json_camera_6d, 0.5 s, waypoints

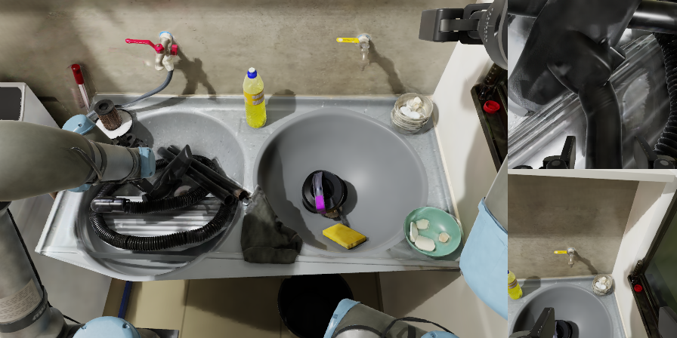R 249 -153 411, 25 -34 90, 97 7 -24, 87. L -324 68 1209, 41 55 72, 72 28 -63, 55. Camera 996, -5 -56 -83
{"right": {"position": [0.249, -0.153, 0.411], "rotation": [-0.016, -0.936, -0.351, 0.967, 0.074, -0.242], "gripper": 0.087}, "left": {"position": [-0.324, 0.068, 1.209], "rotation": [0.554, -0.783, 0.284, 0.723, 0.282, -0.630], "gripper": 0.055}}

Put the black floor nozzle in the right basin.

{"right": {"position": [0.249, -0.153, 0.411], "rotation": [-0.017, -0.936, -0.351, 0.967, 0.074, -0.242], "gripper": 0.087}, "left": {"position": [-0.309, 0.088, 1.231], "rotation": [0.550, -0.788, 0.278, 0.730, 0.291, -0.619], "gripper": 0.052}}
